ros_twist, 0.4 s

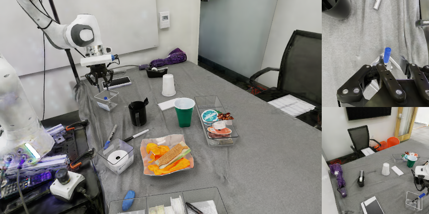R 333 182 149, -4 -17 -99, -97 22 0, 34. Camera 242 -737 606, 33 76 -56, 90 -44 -6

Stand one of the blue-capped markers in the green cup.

twist: {linear: {x: -0.003, y: -0.008, z: -0.072}, angular: {x: 0.00, y: 0.00, z: 0.00}}
gripper: {position: 0.034}
